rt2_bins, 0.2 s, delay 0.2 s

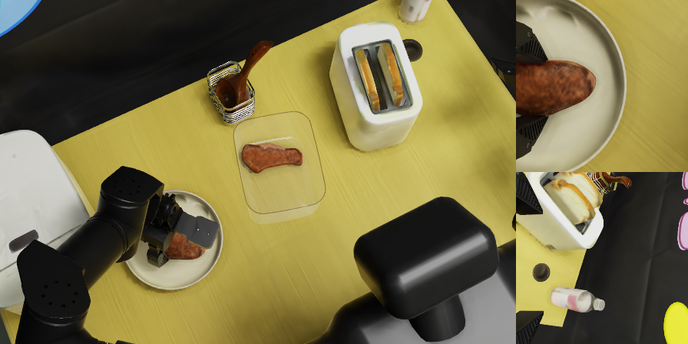R 373 -435 266, 74 34 -58, 41 -91 -1, 108. L 368 270 13, 0 0 -100, -62 78 0, 62. Camera 27 241 1360, 28 -14 -95, -45 -89 0

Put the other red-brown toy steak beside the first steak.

0 128 128 128 128 128 128 0 129 127 129 128 127 128 143
